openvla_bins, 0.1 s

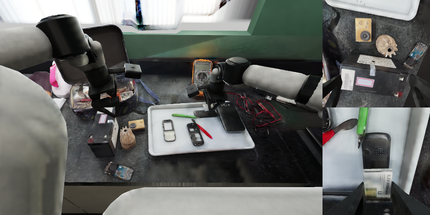R 203 -7 662, 1 69 72, -10 -72 69, 33. L -145 -11 488, 17 68 71, 25 67 -70, 89. Base. Camera 523, 1 -69 -72

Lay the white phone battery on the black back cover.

128 128 129 129 128 129 85 128 128 128 128 128 128 254 128 128 128
